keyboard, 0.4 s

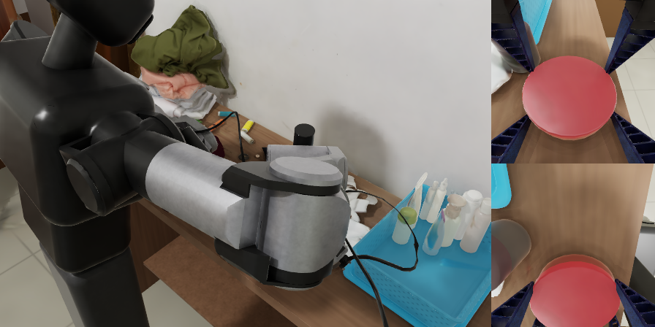R 93 757 600, 5 100 6, -68 7 -73, 96. L 47 774 642, 63 51 -59, -68 0 -73, 97. Camera 790, 0 64 77, 100 0 0

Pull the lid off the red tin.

R> r8 i1 l1 x17 L> x17
